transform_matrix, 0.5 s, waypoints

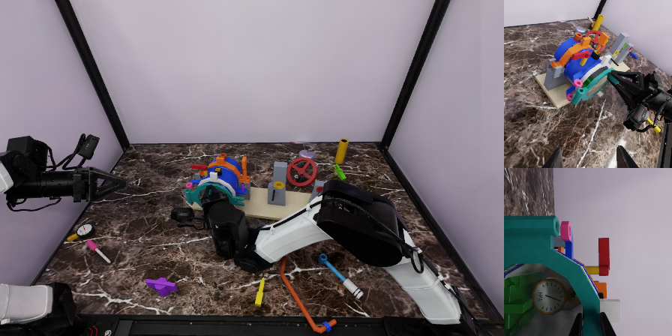R 306 111 148, 94 35 0, 0 0 100, 13. L 264 323 220, 43 -82 -38, -72 -56 41, 44. Camera -173 -25 634, 76 3 -65, 2 -100 -2
right matrix: -0.351 0.005 0.936 0.306 0.936 -0.004 0.351 0.111 0.005 1.000 -0.003 0.148; gripper: 0.013
left matrix: 0.548 -0.718 0.430 0.264 -0.093 -0.563 -0.821 0.323 0.831 0.410 -0.375 0.220; gripper: 0.044

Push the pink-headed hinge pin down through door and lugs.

right matrix: -0.349 0.003 0.937 0.311 0.937 0.000 0.349 0.110 0.001 1.000 -0.003 0.149; gripper: 0.000
left matrix: 0.548 -0.720 0.426 0.265 -0.096 -0.560 -0.823 0.323 0.831 0.410 -0.376 0.220
